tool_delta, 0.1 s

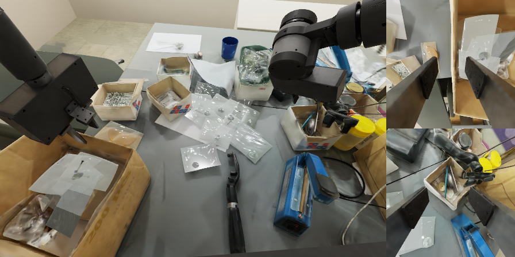R 347 404 394, 54 82 18, 68 -29 -67, 61. L -259 363 256, 1 100 4, -32 4 -95, 39. Base. Head -3 54. Camera 585, 0 81 59, 100 0 0

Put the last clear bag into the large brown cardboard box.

R500500500500500500499 L502499515501500498495 B500500500 E501500
